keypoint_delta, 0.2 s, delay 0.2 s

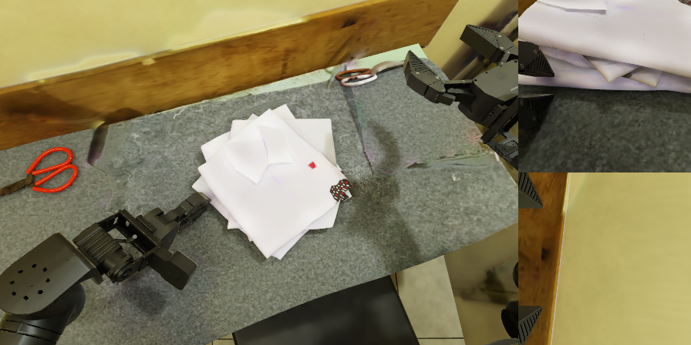R 285 438 377, -41 25 88, 90 -3 43, 108. L -132 697 150, 43 71 56, -44 70 -56, 22. Camera 718, 0 95 30, 100 0 0

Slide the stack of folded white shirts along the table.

L509504509502497502498503497
